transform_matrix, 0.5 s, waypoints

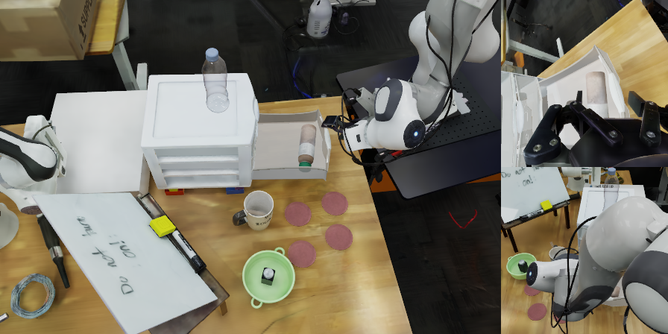R 393 77 192, 21 -66 -72, -70 42 -58, 72. Camera 888 728 1255, -16 -49 -86, -95 32 0
matrix: -0.686 -0.697 0.208 0.393 -0.623 0.416 -0.662 0.077 0.375 -0.584 -0.720 0.192; gripper: 0.072

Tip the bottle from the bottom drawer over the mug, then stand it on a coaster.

matrix: -0.414 -0.864 -0.287 0.476 -0.801 0.495 -0.335 0.063 0.432 0.092 -0.897 0.196; gripper: 0.071
